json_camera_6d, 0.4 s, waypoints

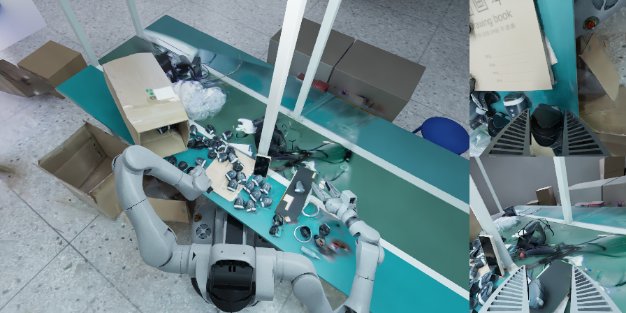R 415 137 1318, -30 -55 78, 94 -5 33, 67. L -215 93 1441, -22 -3 97, -71 68 -15, 50. Camera 1347, 2 -52 -85
{"right": {"position": [0.415, 0.137, 1.318], "rotation": [0.140, -0.831, -0.539, 0.943, -0.055, 0.329], "gripper": 0.067}, "left": {"position": [-0.215, 0.093, 1.441], "rotation": [0.663, 0.729, 0.172, -0.714, 0.684, -0.147], "gripper": 0.050}}

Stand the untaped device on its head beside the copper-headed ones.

{"right": {"position": [0.416, 0.137, 1.318], "rotation": [0.132, -0.825, -0.549, 0.945, -0.063, 0.321], "gripper": 0.069}, "left": {"position": [-0.222, 0.092, 1.450], "rotation": [0.662, 0.730, 0.170, -0.716, 0.683, -0.144], "gripper": 0.047}}
